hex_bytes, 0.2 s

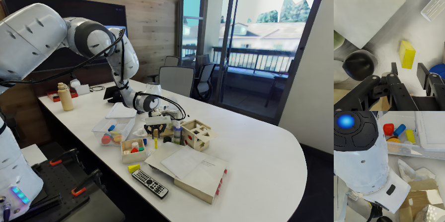R -73 578 845, 0 100 1, -98 1 -19, 34. Camera 647, 0 43 90, 100 1 0

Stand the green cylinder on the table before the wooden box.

8638C17747FB7F661A9ED
